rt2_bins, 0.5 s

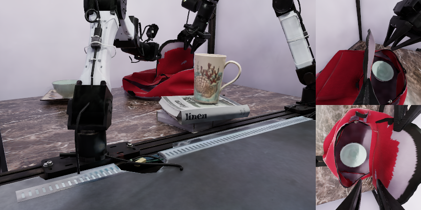R 412 -166 200, 39 16 -90, 84 34 43, 33. L 447 -35 176, 33 -90 -28, -94 -35 3, 1. Camera -552 563 269, 83 -49 -25, -51 -86 -1

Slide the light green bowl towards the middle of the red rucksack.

0 128 128 128 128 128 128 163 128 128 128 129 128 128 255
